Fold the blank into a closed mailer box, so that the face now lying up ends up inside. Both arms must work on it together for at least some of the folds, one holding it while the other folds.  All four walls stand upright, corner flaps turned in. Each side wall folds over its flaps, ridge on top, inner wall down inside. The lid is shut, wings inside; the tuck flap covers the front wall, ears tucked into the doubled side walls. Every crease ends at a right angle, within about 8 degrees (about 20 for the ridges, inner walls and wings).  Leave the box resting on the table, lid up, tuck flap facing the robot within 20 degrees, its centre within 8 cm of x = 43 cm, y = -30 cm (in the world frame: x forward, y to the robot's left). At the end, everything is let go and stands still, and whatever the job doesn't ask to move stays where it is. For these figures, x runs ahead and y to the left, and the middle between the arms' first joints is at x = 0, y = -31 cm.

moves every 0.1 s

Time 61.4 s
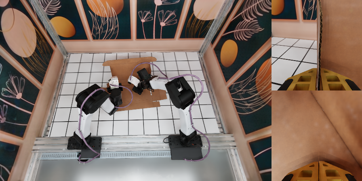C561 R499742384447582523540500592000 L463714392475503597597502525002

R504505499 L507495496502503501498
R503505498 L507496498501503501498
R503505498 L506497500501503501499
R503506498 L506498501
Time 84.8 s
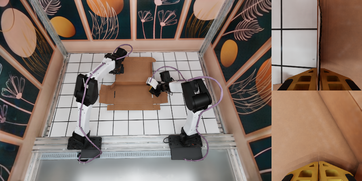C561 R528742381442577527541499591000 L468719408486591539599514504002

R499508493 L500503500
R500508493497499499500 L500503499
R501508493497499499500 L500502500
R501508492497500498500 L500502500
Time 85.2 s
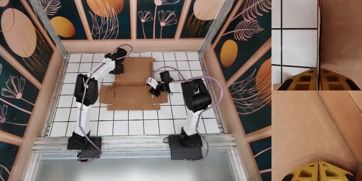C561 R528742382441576527541499591000 L467719408485591539599514504002

R501508493497500498500
R502508493497500498500
R502508492496500498500
R502508492496500498500
R502508492496500498500
R502508492496500498500
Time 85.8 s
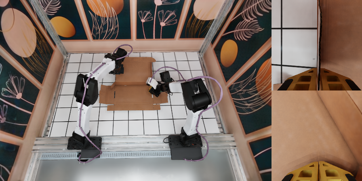C561 R528742382440575527541499591000 L467720408485591539599514504002

R502507493496500498500 L500501500500500500528
R502508493496500498500 L501501500500500500528
R502507493497500498500 L500500501500501500520
R502506494497500498500
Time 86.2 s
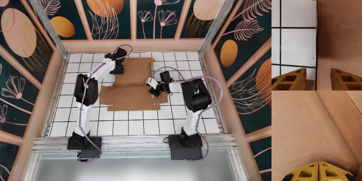C561 R528742382440575527541499591000 L468720408486591538599513505028

R502507494497500498500
R502507493497500498500
R502507493497500498500 L501484495
R502506494497500498500 L503468490
R502506494497500498500 L506466481499508503500
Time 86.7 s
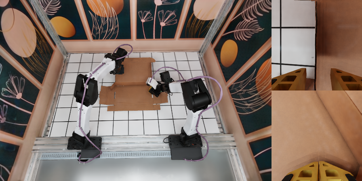C561 R528742382440575528540499591000 L469717407487591539599513504029

R502506494497500498500 L508467475498515505500
R502506494497500498500 L508478469496525507500
R502506494497500498500 L507493464492533511500
R502506494497500498500 L507506460489538513540
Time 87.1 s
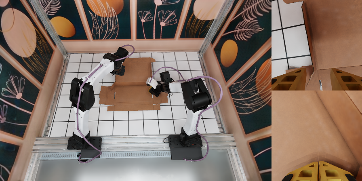C561 R528742382440575528540499591000 L472709398491591541597518482038

R502506494497500498500 L510508462489541513540
R502506494497500498500 L512507460490542513532
R502506494497500498500 L513504461491543512512
R502506494497500498500 L513503460491543511506
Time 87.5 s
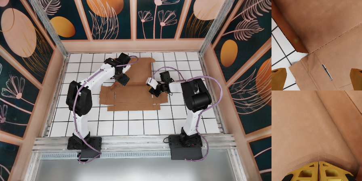C561 R528742382440575528540499591000 L476710387495593535579525444079

R502506494497500498500 L512504459491543511500
R502506494497500498500 L510506458491543512500
R502506494497500498500 L509508456490543512500
R502506494497500498500 L507508455490543512500
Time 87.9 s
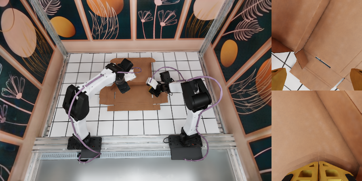C561 R528742382440575528540499591000 L481711375500595531548527417079

R502506494497500498500 L504509454489543513500
R502506494497500498500 L500511452489539512500
R502506494497500498500 L498513451490535511500
R502506494497500498500 L496526448491524509500
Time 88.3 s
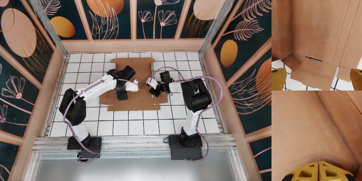C561 R528742382440575528540499591000 L483714362501597525512525404079

R502506494497500498500 L496536447493514506500
R502506494497500498500 L497547461495507503500
R502506494497500498500 L501551478498503501500
R502506494497500498500 L504544495
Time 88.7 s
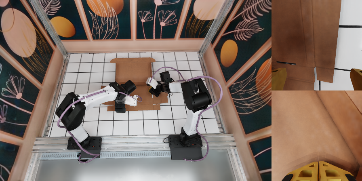C561 R528742382440575528540499591000 L480727348497598519500519402079

R502506494497500498500 L506537503501499498500
R502506494497500498500 L506526505
R502506494497500498500 L503520502
R502506494497500498500 L500514500
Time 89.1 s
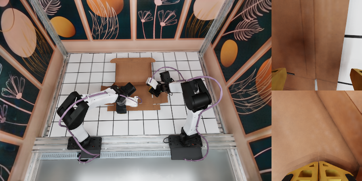C561 R528742382440575528540499591000 L482732350501597523501523403079

R502506494497500498500 L498513498497498502500
R502506494497500498500 L497513496496498503500
R502506494497500498500 L496513495496499503500
R502506494497500498500 L495512495496499503500
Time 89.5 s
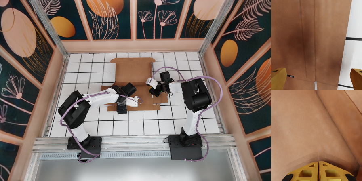C561 R528742382440575528540499591000 L482734350500598522501522402079

R502506494497500498500 L496507496497499502500
R502506494497500498500 L499503498
R502506494497500498500
R502506494497500498500
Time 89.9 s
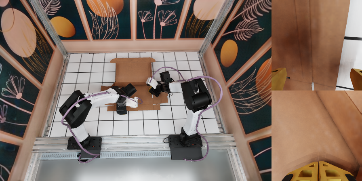C561 R528742382440575528540499591000 L482735349499598520502520402079

R502506494497500498500
R502506494497500498500
R502506494497500498500
R502506494497500498500 L501504502
R502506494497500498500 L501508503
R502506494497500498500 L501510503
R502506494497500498500 L501510503
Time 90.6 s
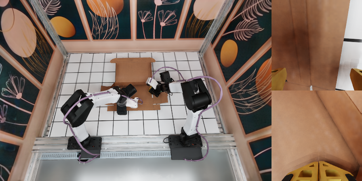C561 R528742382440575528540499591000 L482737349498598519502519402079

R502506494497500498500 L501510502
R502506494497500498500 L500511501
R502506494497500498500 L500509501
R502506494497500498500 L500508501
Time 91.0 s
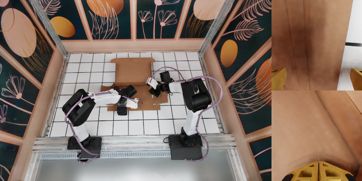C561 R528742382440575528540499591000 L482740349498598519502519402079

R502506494497500498500 L500508501
R502506494497500498500 L500507501
R502506494497500498500 L499505500
R502506494497500498500 L500503501
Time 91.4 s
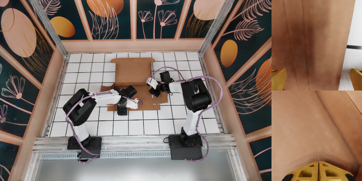C561 R528742382440575528540499591000 L482741349499598519502519402079

R502506494497500498500 L500502500
R502506494497500498500 L500502500
R502506494497500498500 L499502500
R502506494497500498500 L500502500
R502506494497500498500 L500502500
R502506494497500498500 L499502500
R502506494497500498500 L500502500
R502506494497500498500 L500502500
R502506494497500498500 L500502500
R502506494497500498500 L499502500
R502506494497500498500 L499501501
R502506494497500498500 L500499502
R502506494497500498500 L500499505
R502506494497500498500 L499499507
R502506494497500498500 L500499510
R502506494497500498500 L499499512
R502506494497500498500 L499497514
R502506494497500498500 L500496516
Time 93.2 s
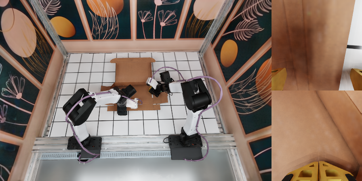C561 R528742382440575528540499591000 L482741350500598518502518402079

R502506494497500498500 L500491517
R502506494497500498500 L500486518503500501500
R502506494497500498500 L499482520503500501500
R502506494497500498500 L500478521503500501500
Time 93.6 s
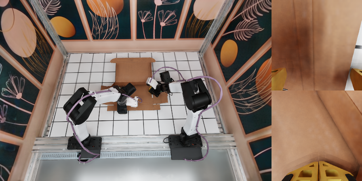C561 R528742382440575528540499591000 L482740352500598517502517402079

R502506494497500498500 L500477523
R503506494497500498500 L500478525
R503506494496500498500 L501481524503500500500
R503506494496500498500 L502484524504500500500
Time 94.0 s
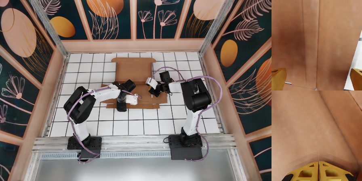C561 R527742382440575528540498592000 L481737355498599516501516401079

R503506494496500498500 L503486521505500499500
R504506494496500498500 L504487519505499499500
R504506494496501498500 L504487519505499499500
R504506494496501498500 L504487519505499499500
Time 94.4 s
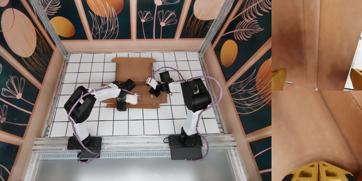C561 R527742382440575528540498592000 L481737355498599515501515401079

R504506494496501498500 L503488519505499498500
R504506494496501498500 L503488519506499498500
R504506494496500498500 L503489517506499498500
R504506494496501498500 L502493509504500500500
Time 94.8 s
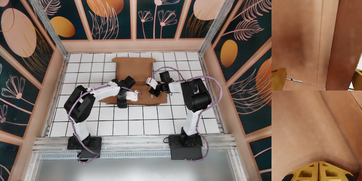C561 R527742382440575528540498592000 L483734360501598519503519402079

R503506494496501498500 L499498501
R504506494496501498500 L497500497
R504506494496501498500 L498501497
R504506494496501498500 L498501496
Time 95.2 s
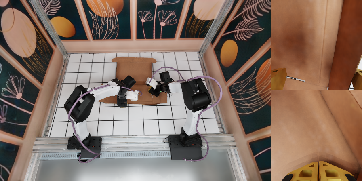C561 R527742382440575528540498592000 L482734361500598521503521402079

R504506494496501498500 L499501496
R504506494496501498500 L500500497
R504506494496501498500 L500500497
R504506494496501498500 L499501497
R504506494496501498500 L499500498
R504506494496501498500 L499500498
R504506494496501498500 L494506487499503500470
R504506494496501498500 L490512476499506500470
